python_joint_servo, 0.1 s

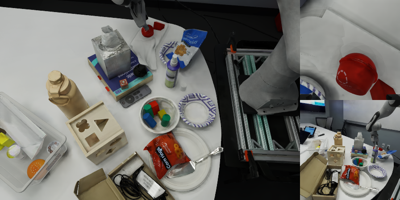R joints -25 45 -9 -95 -1 110 3, 463 -328 93, -48 16 -86, 10 -97 -24, 76. Camera 410 420 777, 2 -45 -89, -100 -5 1
arm.servo_j([-0.440, 0.779, -0.159, -1.660, -0.012, 1.921, 0.052])
arm.gripper.move(0.076)

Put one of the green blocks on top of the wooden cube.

arm.servo_j([-0.369, 0.541, -0.158, -1.863, -0.011, 1.932, 0.144])
arm.gripper.move(0.070)
